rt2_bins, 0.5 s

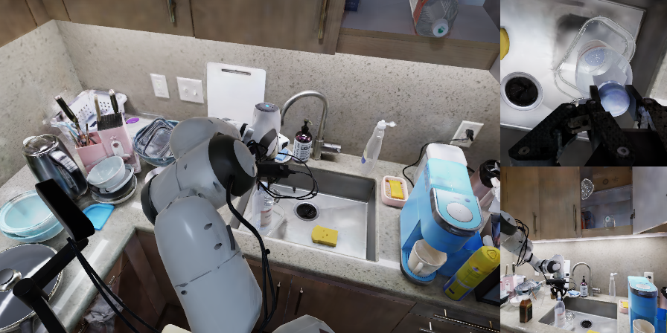R 648 198 106, -1 -1 -100, -29 96 0, 31. Camera -107 -10 977, 67 23 -70, 33 -95 0

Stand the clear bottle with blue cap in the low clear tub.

0 128 128 126 128 128 128 255
